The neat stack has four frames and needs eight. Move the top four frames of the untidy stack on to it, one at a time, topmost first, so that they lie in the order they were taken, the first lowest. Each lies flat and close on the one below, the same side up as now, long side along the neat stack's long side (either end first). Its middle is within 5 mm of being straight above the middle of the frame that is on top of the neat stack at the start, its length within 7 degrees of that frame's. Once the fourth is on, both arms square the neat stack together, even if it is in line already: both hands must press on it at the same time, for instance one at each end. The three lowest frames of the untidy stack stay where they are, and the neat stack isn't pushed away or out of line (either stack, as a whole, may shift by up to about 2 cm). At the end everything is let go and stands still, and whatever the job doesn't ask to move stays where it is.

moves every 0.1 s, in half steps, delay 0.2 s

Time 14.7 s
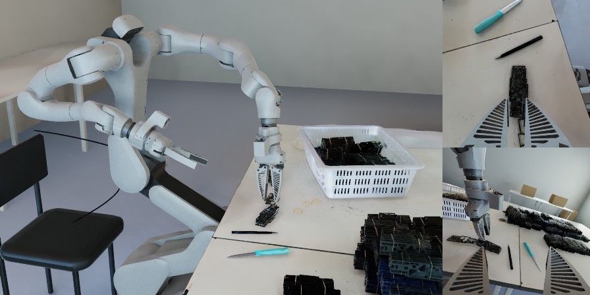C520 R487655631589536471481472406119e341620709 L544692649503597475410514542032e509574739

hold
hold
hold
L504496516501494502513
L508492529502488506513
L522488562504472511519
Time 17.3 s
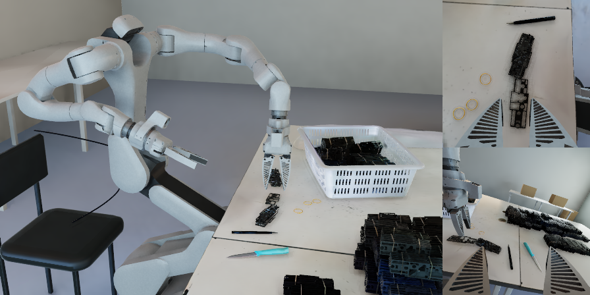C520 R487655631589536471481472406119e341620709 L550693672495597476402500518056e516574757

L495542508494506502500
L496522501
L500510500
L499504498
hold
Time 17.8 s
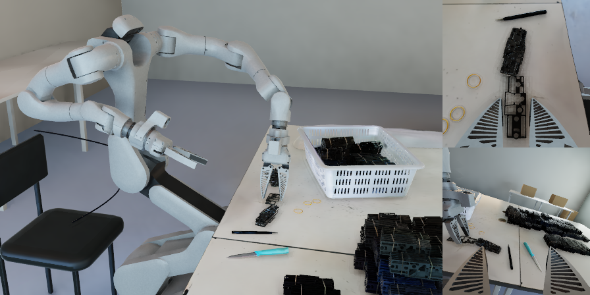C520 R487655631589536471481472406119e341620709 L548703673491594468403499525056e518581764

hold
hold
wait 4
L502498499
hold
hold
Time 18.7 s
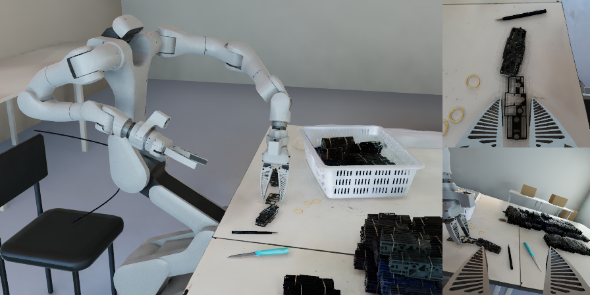C520 R487655631589536471481472406119e341620709 L548703673491594468403500526056e518581763

hold
L497498499500502500478
L500498500500502500478
L500498500500500500490
L502498499500500500493
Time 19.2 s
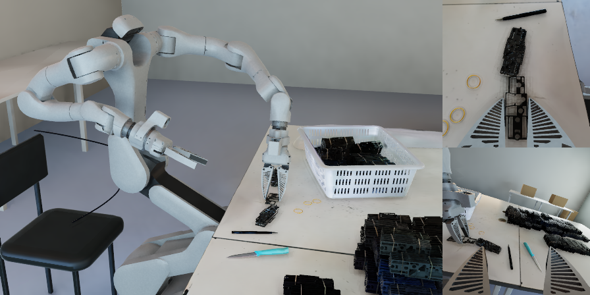C520 R487655631589536471481472406119e341620709 L548703673491594468404500526043e518581763

L500498500500500500493
L500500500500500500492
L500492500
L500484500
L500468500
L498454501
L497454492500500500490
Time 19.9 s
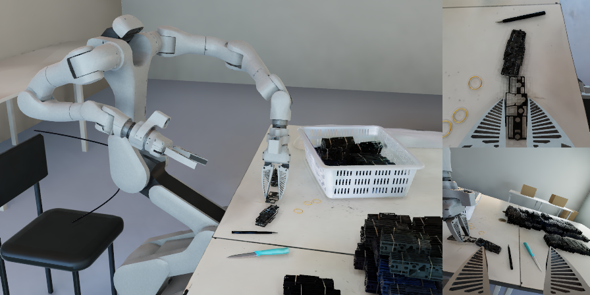C520 R487655631589536471481472406119e341620709 L549701673491595468404500527042e518580763

L496464484501502497490
L482472445504512492490
L471476406505522485490
L465494391508524482490
L463508390508524482490
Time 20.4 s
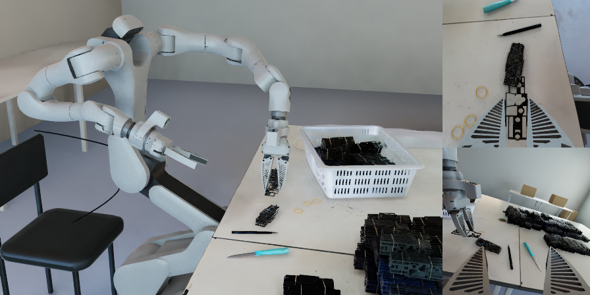C520 R487655631589536471481472406119e341620709 L547692666494595470405504532042e516575758

L466524406505522485490
L470536422505518490490
L477538455502510495490
L480530475499506498490
L495518493
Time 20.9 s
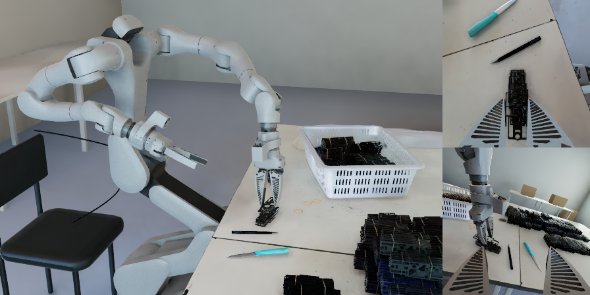C520 R487655631589536471481472406119e341620709 L542696644502597476413513547042e506577733

L499506498
hold
hold
L504502499
hold
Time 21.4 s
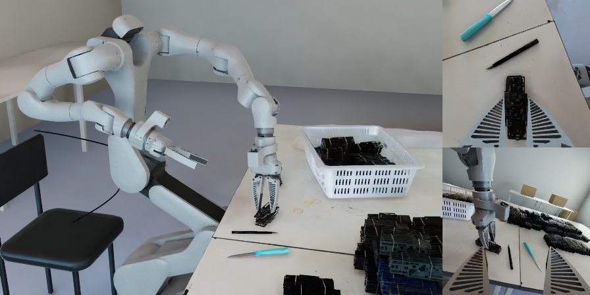C520 R487655631589536471481472406119e341620709 L540699642502597476414514549042e504579731

hold
hold
hold
L502502499
L504504501
L503502501
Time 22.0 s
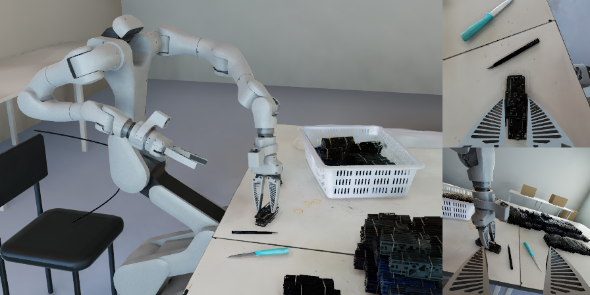C520 R487655631589536471481472406119e341620709 L541699642502597476414514549042e504579731

hold
L498502501501500502516
L498502501501500502516
L499500503501500502512
L499496503
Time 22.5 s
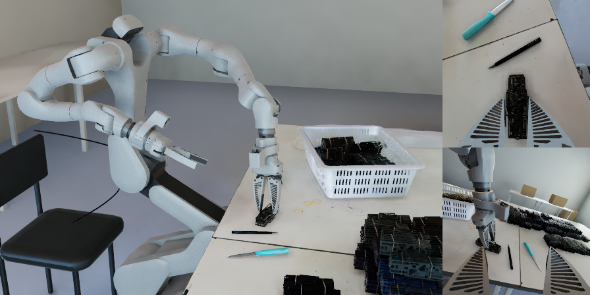C520 R487655631589536471481472406119e341620709 L541699642502597476414514549049e504579731

L503486514500496500500
L506476528501494502500
L519472572501486504500
L528472609502478506500
L536478629502474506500
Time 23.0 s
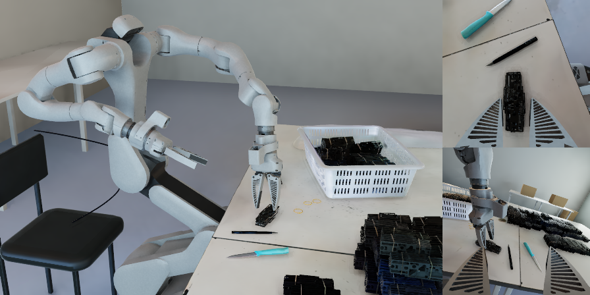C520 R487655631589536471481472406119e341620709 L541697647501597476413513547055e507577736

L537484631502476506500
L535490632502476506500
L533492628502476506500
L531496629502474506500
L532498631502474506500
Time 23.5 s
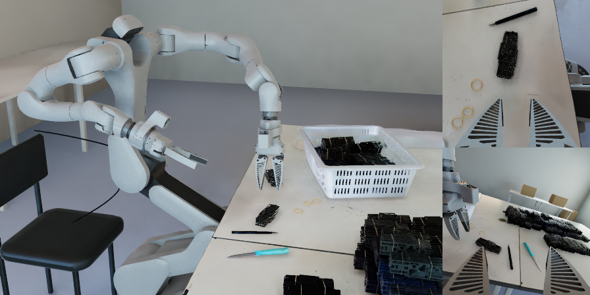C520 R487655631589536471481472406119e341620709 L546693677500598478405507531055e517572763

L533504633502476506500
L532510631502476506500
L526516614502478506500
L521520594502480506500
L512522557501488504500
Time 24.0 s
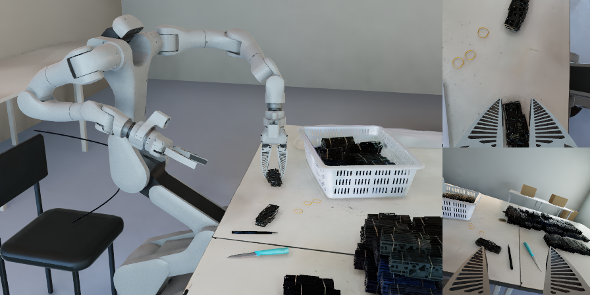C520 R487655631589536471481472406119e341620709 L552695708500598480401502513055e518572786

L505524530499494503500
L502514510e498514511
L502506506
hold
hold
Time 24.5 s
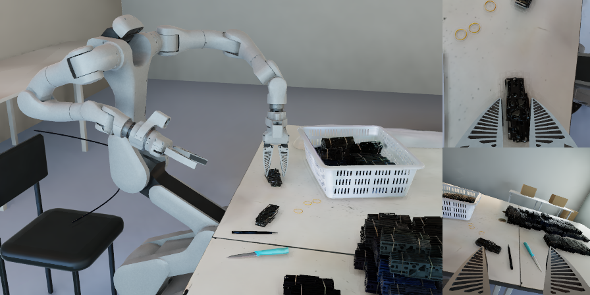C520 R487655631589536471481472406119e341620709 L555699718499598480400501506055e516574794

hold
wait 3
L503500501500500500479
L503500501500500500479
L500500500500500500489
L500500500500500500493
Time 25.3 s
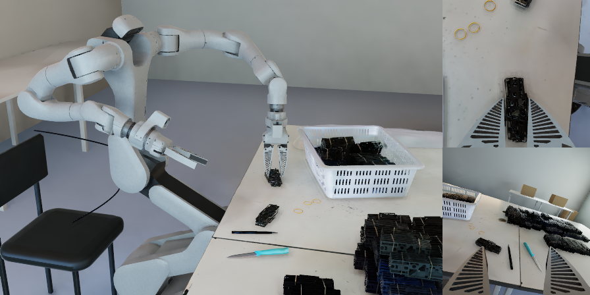C520 R487655631589536471481472406119e341620709 L554699719499598480400500505043e516574794

L500500500500500500493
L499500498500500500493
L497488486500502500490
L495476474499504498490
L487468428499512496504
L476468392499518496500
L470474370498522494490
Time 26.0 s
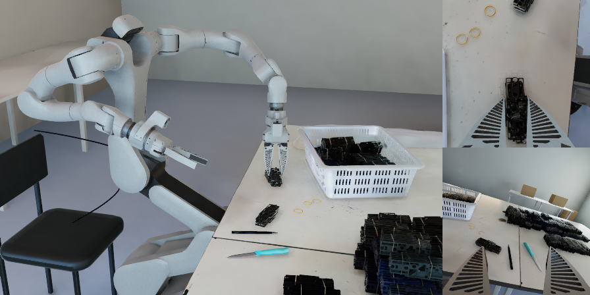C520 R487655631589536471481472406119e341620709 L554697715500598480400501507041e516573791

L470480368498524494490
L472488370498524494504
L473490367497524492500
L470496364497524492490
L466498364498524494490
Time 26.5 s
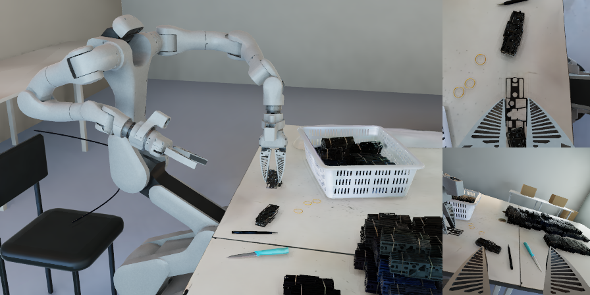C520 R487655631589536471481472406119e341620709 L549692685501598479403506525041e518572770

L465508366498524494504
L465512366498524494500
L467522384499522496500
L469526401499520496490
L476528439499512498490
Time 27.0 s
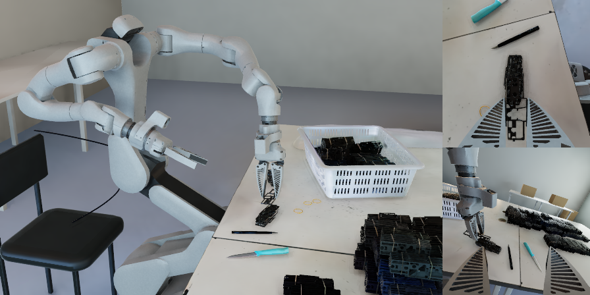C520 R487655631589536471481472406119e341620709 L544693654502597477410512542041e511574743

L481526464498508501504
L491518486
L494508496
L497502499500500500490
hold
